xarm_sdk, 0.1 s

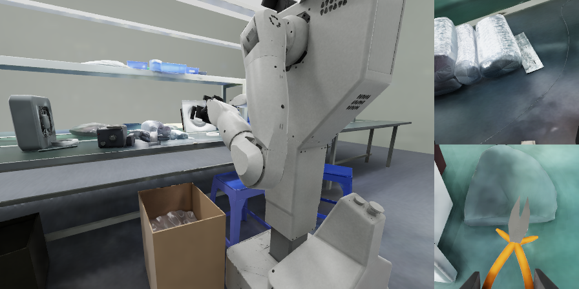R 957 -190 90, 69 14 -71, 14 -99 -6, 34. L 443 259 144, 94 3 -35, -8 -95 -30, 90. Camera -498 652 206, 86 -47 -20, -48 -88 0
right.set_servo_cartesian([957.1, -190.3, 89.5, -175.3, -44.5, 4.9])
right.set_gripper_position(325)
left.set_servo_cartesian([442.8, 259.1, 144.2, -139.5, -63.0, -42.2])
left.set_gripper_position(847)

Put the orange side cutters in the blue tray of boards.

right.set_servo_cartesian([947.2, -198.3, 99.4, -175.1, -44.4, 4.5])
right.set_gripper_position(190)
left.set_gripper_position(845)
